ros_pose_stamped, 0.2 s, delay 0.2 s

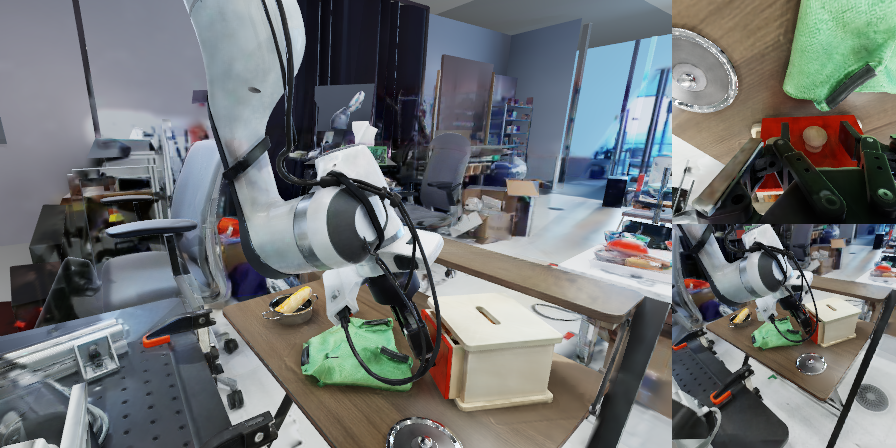R 643 -53 54, 35 -16 -92, 42 91 0, 50. Camera 284 -402 387, 48 84 -24, 87 -50 0
pose: {position: {x: 0.6433, y: -0.0534, z: 0.0538}, orientation: {x: 0.211, y: 0.958, z: -0.042, w: 0.190}}
gripper: {position: 0.0503}

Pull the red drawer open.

pose: {position: {x: 0.6438, y: -0.0537, z: 0.0528}, orientation: {x: 0.212, y: 0.958, z: -0.040, w: 0.187}}
gripper: {position: 0.0099}
